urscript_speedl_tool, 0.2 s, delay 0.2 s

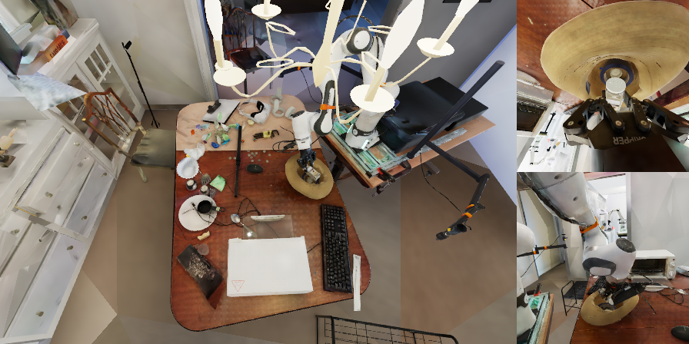R 304 1072 722, 26 85 -46, 79 8 61, 44. Camera 1195, 0 84 55, 100 0 0

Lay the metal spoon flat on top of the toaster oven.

speedl(in_tool([-0.017, -0.013, -0.034, 0.00, 0.00, 0.00]), a=5)
rq_move(245)
